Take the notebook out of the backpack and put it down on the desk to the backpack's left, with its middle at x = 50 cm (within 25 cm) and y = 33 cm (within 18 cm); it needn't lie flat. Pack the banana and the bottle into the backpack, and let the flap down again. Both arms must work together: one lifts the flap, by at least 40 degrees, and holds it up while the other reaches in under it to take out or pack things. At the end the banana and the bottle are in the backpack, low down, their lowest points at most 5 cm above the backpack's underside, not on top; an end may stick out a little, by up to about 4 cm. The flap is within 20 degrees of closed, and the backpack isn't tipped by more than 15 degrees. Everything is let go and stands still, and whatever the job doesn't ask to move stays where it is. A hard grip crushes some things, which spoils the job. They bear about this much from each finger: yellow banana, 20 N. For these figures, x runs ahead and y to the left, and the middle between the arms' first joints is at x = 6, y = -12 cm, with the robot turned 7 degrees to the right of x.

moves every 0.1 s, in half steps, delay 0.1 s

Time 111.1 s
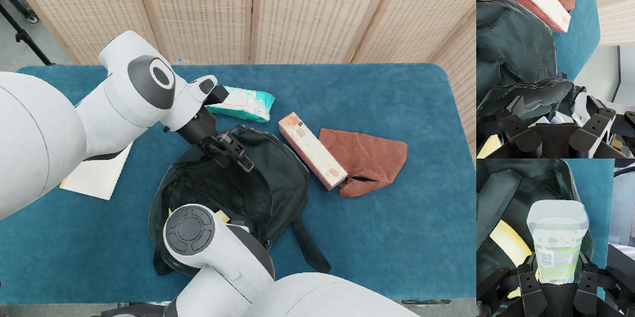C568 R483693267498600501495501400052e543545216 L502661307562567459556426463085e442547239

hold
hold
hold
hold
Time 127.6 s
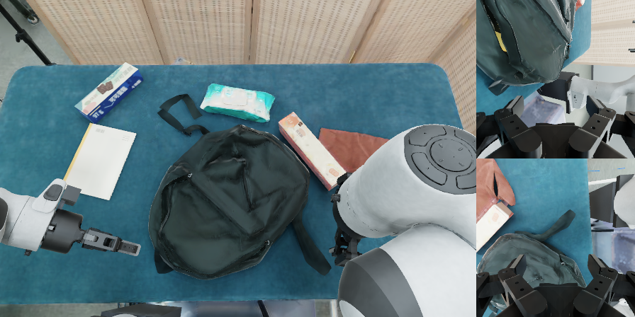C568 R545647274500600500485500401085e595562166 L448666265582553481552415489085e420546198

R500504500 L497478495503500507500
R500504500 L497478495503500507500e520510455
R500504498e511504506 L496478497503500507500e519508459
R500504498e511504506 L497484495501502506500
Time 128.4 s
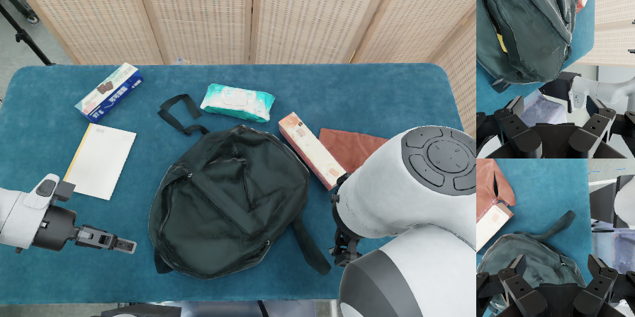C568 R545647274500600500485500401085e596562167 L447663265580556481555417488085e423547192

L499494494
L501494496
L500496498
hold
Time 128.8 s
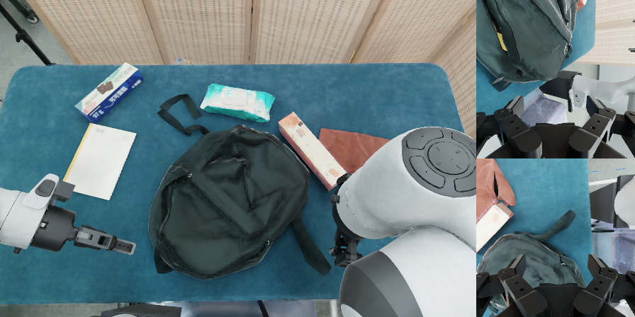C568 R545647274500600500485500401085e596562167 L447662265580557481556418488085e423547191

hold
L502502498
L503504496
L503504496
L502504498
hold
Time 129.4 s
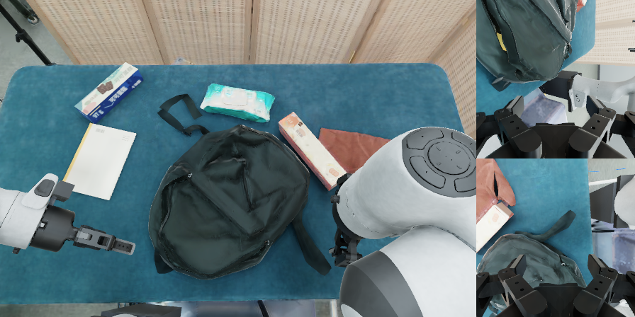C568 R545647274500600500485500401085e596562167 L447662265580557481556418488085e423547190

hold
hold
hold
hold
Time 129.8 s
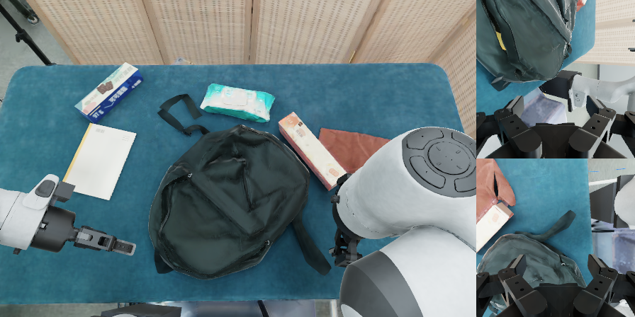C568 R545647274500600500485500401085e596562167 L447662264580557480556418488085e423547190

hold
hold
hold
hold
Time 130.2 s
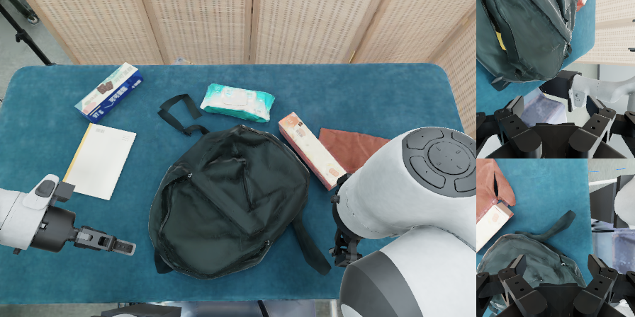C568 R545647274500600500485500401085e596562167 L447662264580557480556418488085e423547190

hold
hold
hold
hold
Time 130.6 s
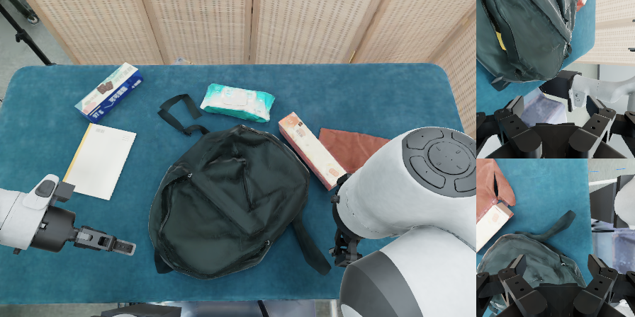C568 R545647274500600500485500401085e596562167 L447662264580557480556418488085e423547190

done
